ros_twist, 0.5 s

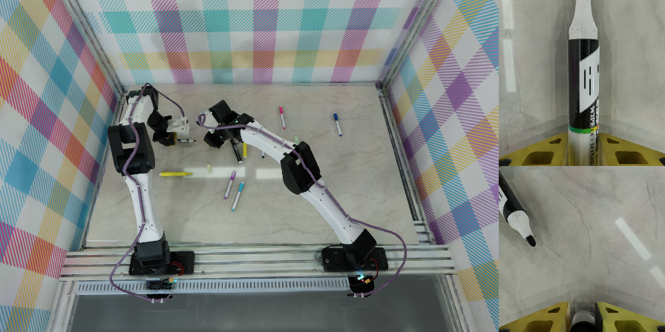R 462 171 33, 32 55 -77, 85 -53 -2, 14. L 460 313 23, 0 -28 -96, -100 -1 0, 15. Camera -188 32 982, 48 -1 -88, -2 -100 0

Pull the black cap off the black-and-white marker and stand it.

right_twist: {linear: {x: -0.006, y: -0.006, z: -0.016}, angular: {x: -0.03, y: 0.03, z: 0.00}}
right_gripper: {position: 0.036}
left_twist: {linear: {x: -0.004, y: 0.002, z: -0.010}, angular: {x: 0.01, y: 0.02, z: 0.00}}
left_gripper: {position: 0.033}
